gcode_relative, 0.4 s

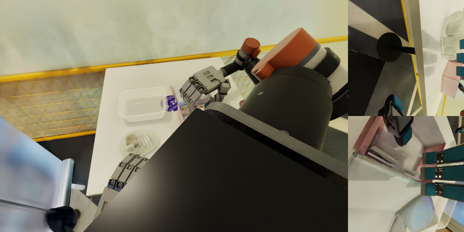R 330 -526 87, 13 12 -98, -74 -65 -18, 31, tips -99 -63 138, -99 -111 135, -69 -121 128, -44 -137 125. L 285 -91 4, -6 -48 -87, 78 -57 26, 145, tips -106 36 147, -156 203 128, -127 221 127, -100 244 121. Base. Head -52 53. Camera 104 -51 690, 38 -47 -80, -79 -62 -1

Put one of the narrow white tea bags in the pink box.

T1 G91 G1 X0.1 Y0.0 Z-1.1 A0.1 B0.2 C0.0 S32.8
T2 G91 G1 X-0.1 Y0.2 Z-0.3 A0.0 B0.0 C0.0 S144.5
